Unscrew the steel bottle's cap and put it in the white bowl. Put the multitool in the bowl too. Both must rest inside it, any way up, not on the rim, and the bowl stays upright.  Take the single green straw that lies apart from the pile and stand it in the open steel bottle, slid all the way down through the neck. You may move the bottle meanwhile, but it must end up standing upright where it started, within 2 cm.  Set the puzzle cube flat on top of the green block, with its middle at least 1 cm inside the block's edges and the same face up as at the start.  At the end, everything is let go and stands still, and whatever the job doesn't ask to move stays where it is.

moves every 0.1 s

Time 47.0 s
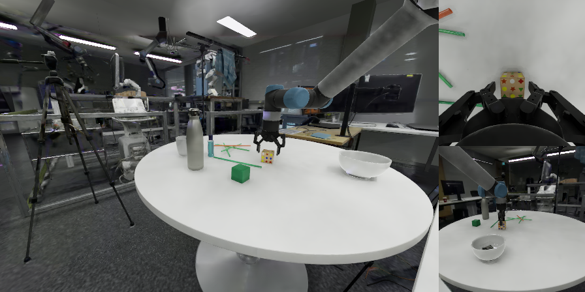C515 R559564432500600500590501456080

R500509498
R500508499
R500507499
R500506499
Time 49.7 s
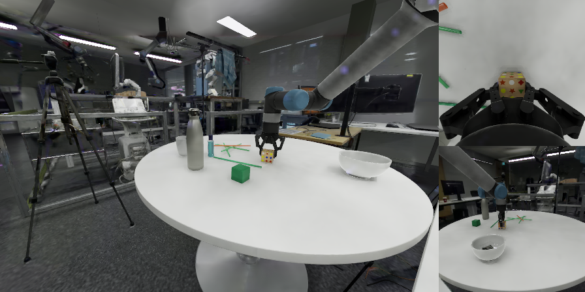C515 R559565431500600500590500457051

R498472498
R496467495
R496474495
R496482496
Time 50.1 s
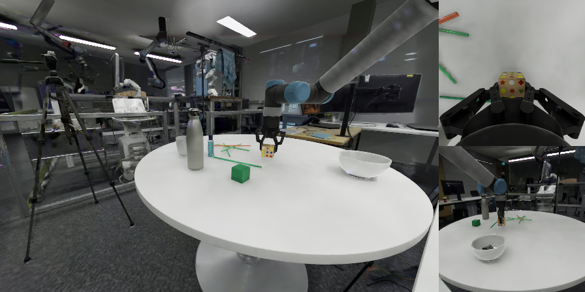C515 R558558431500600500590500457051

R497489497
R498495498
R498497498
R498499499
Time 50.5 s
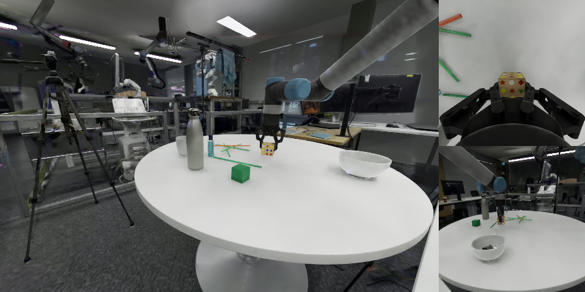C515 R558556430500600500590500457051

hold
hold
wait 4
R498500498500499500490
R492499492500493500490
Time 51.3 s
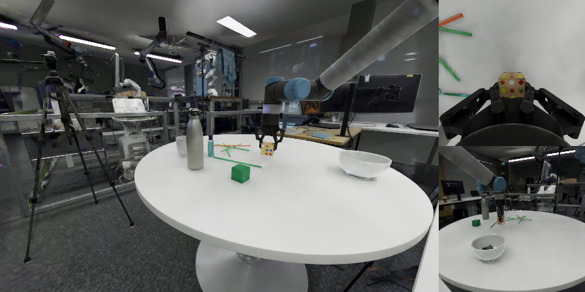C515 R557556430500600500590500457051

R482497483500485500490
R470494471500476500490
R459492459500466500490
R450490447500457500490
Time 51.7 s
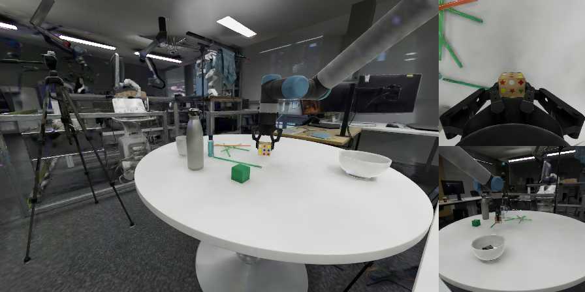C515 R551554425500600500596500473051

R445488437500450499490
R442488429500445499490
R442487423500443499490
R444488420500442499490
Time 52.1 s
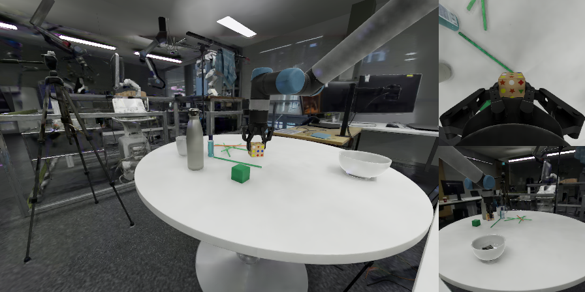C515 R537551409500600501599500517051

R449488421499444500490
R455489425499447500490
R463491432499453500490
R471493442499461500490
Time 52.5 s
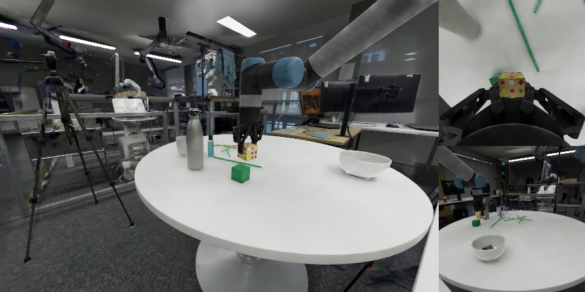C515 R525548392500600500582500557051

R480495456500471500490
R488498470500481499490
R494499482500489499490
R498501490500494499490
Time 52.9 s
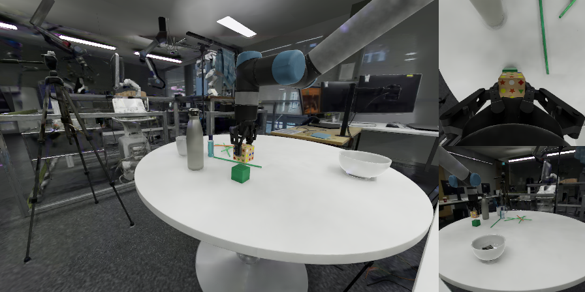C515 R521547384500600501570500572051

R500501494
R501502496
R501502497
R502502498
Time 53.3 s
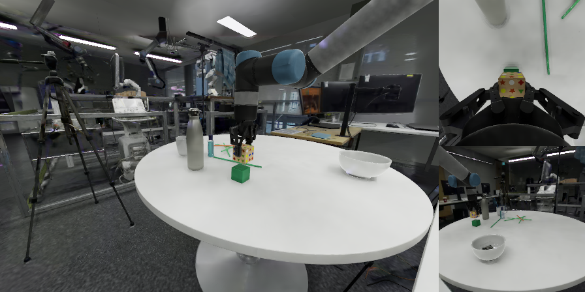C515 R521547383500600501568499573051

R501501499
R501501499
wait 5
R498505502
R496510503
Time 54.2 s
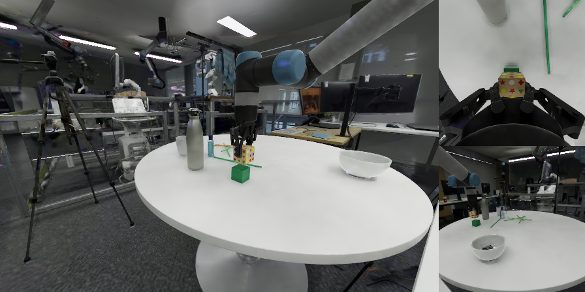C515 R521547383500600500568499573051

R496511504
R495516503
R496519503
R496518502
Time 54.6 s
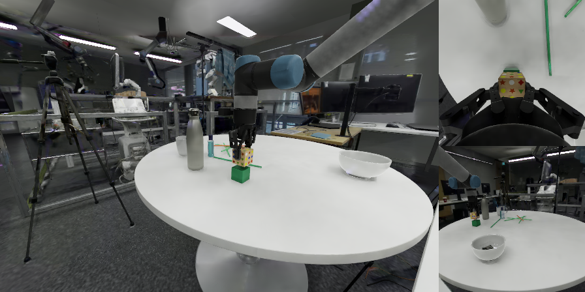C515 R520550384500600501568499573051

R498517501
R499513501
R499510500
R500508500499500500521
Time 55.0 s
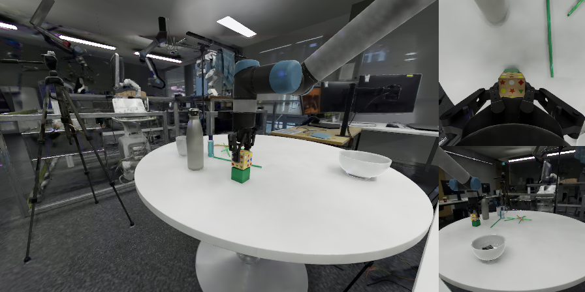C515 R520552384500600501568499573051

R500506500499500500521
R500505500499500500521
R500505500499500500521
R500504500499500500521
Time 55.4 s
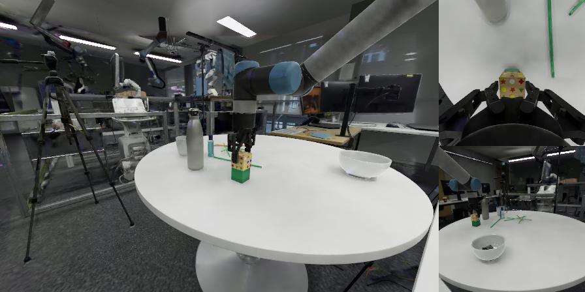C515 R520553384500600500568500573068

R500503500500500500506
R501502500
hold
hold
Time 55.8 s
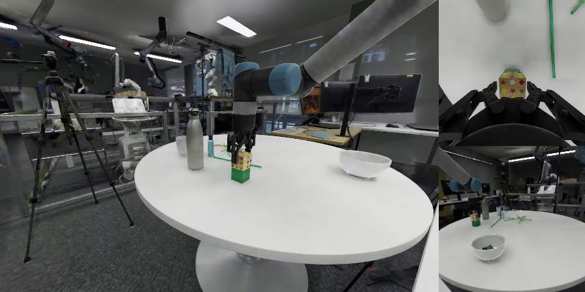C515 R520554384500600500568500573072

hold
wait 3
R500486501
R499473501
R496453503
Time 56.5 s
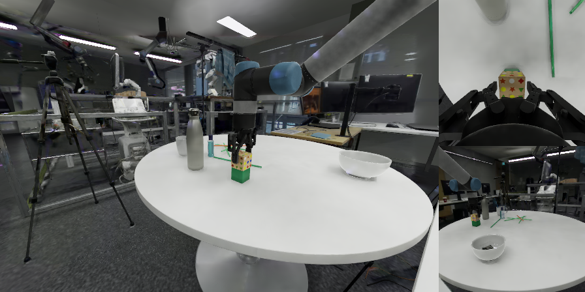C515 R520552384500600500568500573072

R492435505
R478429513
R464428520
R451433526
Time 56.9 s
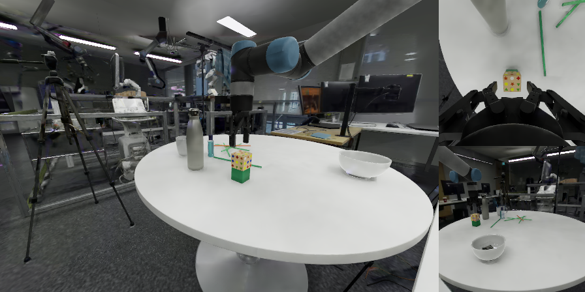C515 R516538387500600500568500573072

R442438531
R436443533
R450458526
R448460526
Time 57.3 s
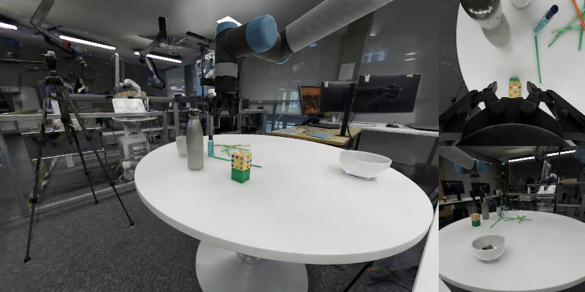C515 R503524394500600500568500573072

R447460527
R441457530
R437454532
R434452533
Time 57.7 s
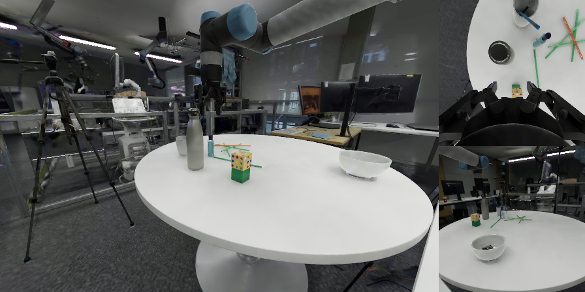C515 R490514402500600500568500573072

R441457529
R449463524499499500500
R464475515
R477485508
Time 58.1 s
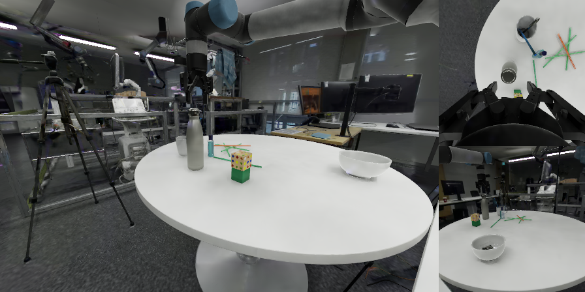C515 R478505409500600500568500573072

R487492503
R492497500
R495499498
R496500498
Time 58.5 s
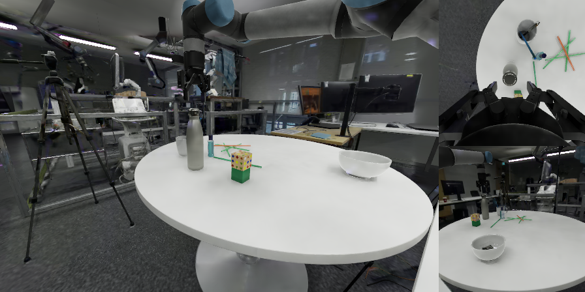C515 R476503410500600500568500574072

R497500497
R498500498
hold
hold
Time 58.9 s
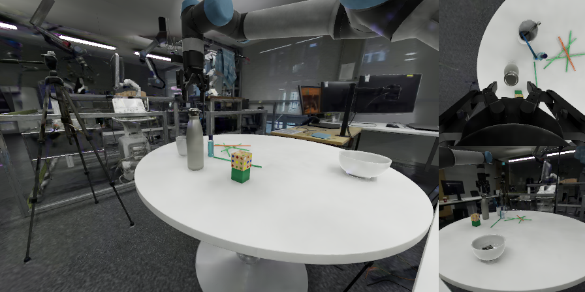C515 R475503409500600499568500574072

hold
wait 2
R500504501501500500493
R499508501501500500493
R498511500501500500493
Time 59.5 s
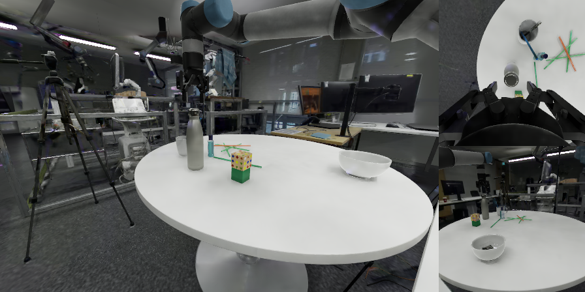C515 R475505409500600500568500574070

R498511500
R499510500
R499509500
R500507500
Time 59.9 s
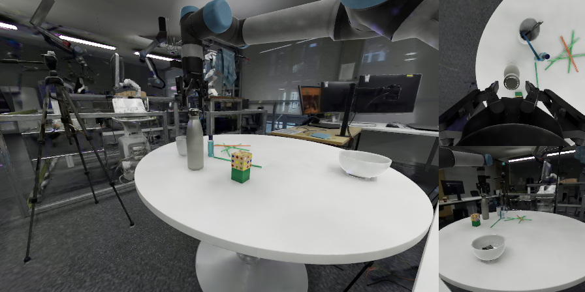C515 R475508409500600500568500574065

R500506499
R500505499
R500504499
R500503499
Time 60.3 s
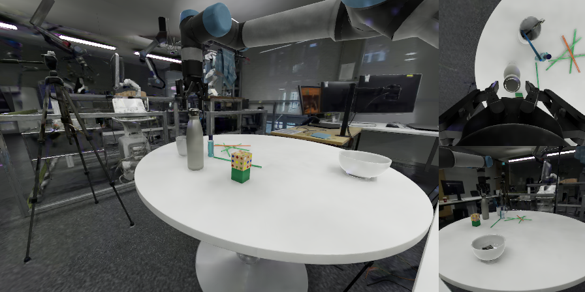C515 R474511409500600500568500574065

R500502500
R501502500
R501501500
R501501500
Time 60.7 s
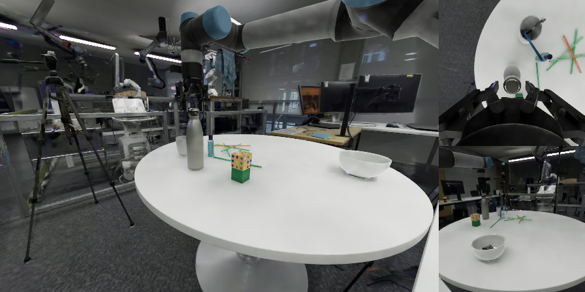C515 R474512409500600500568500574065

R501500500
R501500500
R501500500
R501500500
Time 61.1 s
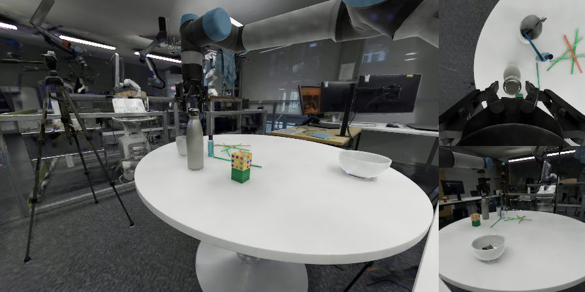C515 R474513409500600500568500574065

R501500500
R501500500
R501499500
R501499500
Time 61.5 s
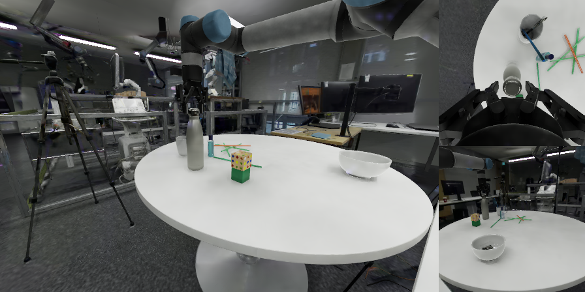C515 R474514409500600500568500574065

R501499500
R501499499
R501498499500500500460
R501497499500500500460
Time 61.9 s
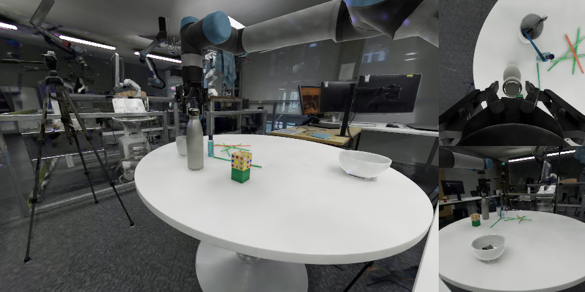C515 R474515409500600500568500574065

R501496500500500500460
R501496500
R501496500500500500460
R501496500500500500460
